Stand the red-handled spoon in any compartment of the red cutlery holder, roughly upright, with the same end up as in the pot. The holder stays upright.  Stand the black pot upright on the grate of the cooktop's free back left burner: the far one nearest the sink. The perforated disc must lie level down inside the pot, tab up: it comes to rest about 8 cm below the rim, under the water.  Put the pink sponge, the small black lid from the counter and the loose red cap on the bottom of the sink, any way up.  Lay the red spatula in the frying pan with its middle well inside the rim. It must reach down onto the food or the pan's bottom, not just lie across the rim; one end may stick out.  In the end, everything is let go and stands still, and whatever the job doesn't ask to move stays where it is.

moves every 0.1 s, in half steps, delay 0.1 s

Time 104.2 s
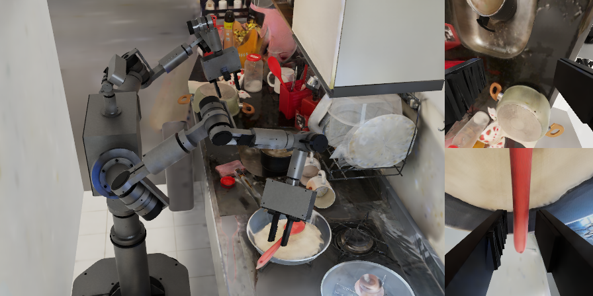C534 R541760521477582447585491448040e500672533 L506740712524597502409523466072e473696772

hold
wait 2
R504484511
R507468521
R502452539505504495500
R498438554510508489500
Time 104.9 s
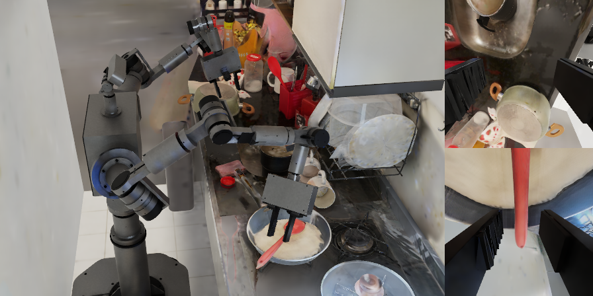C534 R541754525477582449584490446040e498670534 L506740712524597502409523466072e473696772

R484438562515512484500
R473442569519516481500
R472446564519516481500
R473452557517514482500
R479464541514510486500
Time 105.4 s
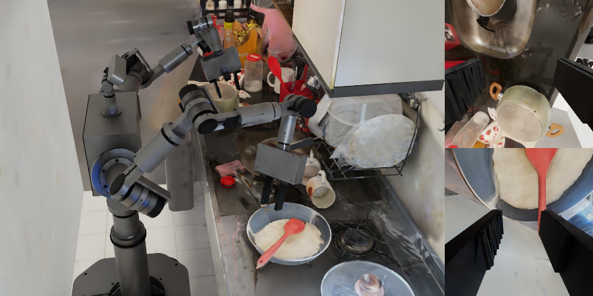C534 R536738542485592465573486433040e490663532 L506740712524597502409523466072e473696772

R485474530510508489500e486492476
R494486515505504497500e498502484
R499498504
hold
hold
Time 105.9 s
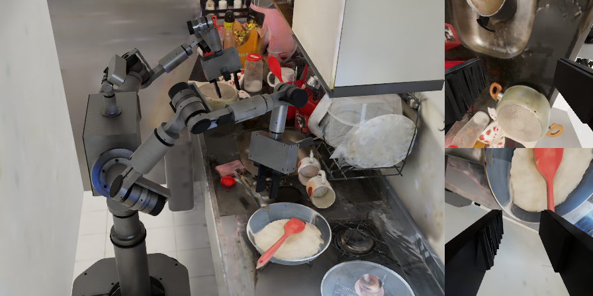C534 R534735547488595470571486430040e486660529 L506740712524597502409523466072e473696772

hold
R501500504e500500502
R502504512499502496500e499500504
R503508523499504492500e497498504
R502510537502506488500e499500506
R503514549502508486500e499500508
R501514559504510484500e500500512
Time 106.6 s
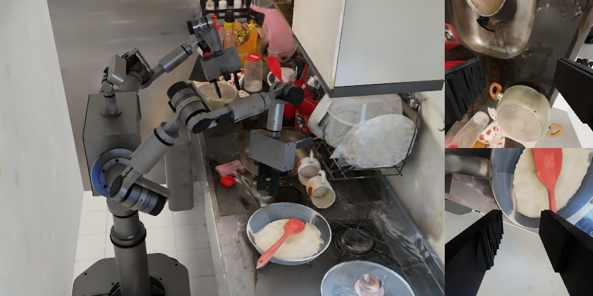C534 R535738554495596471565481426040e486660530 L506740712524597502409523466072e473696772

R500516567505510483500e498500512
R497516574507510481500e500500512
R491516584511512479500e498500512
R486514589513512480500e498500514
R481510594515510480500e497500518
